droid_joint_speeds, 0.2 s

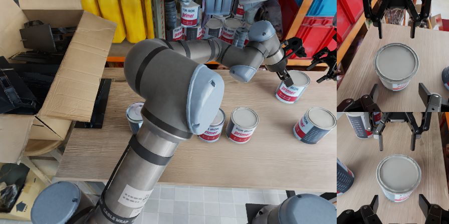R joints -113 -129 -71 -95 120 -132, 582 -544 119, -13 60 -79, 98 22 0, 76. L joints -127 -139 -67 -34 67 34, 557 -424 117, 13 -60 -79, -98 -21 0, 76. Camera -109 4 754, 60 6 -80, 6 -100 -3

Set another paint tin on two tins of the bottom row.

[0.02, -0.03, -0.12, 0.15, 0.01, 0.02, 0.13, -0.01, -0.10, 0.04, 0.07, 0.01, -0.01, 0.13]
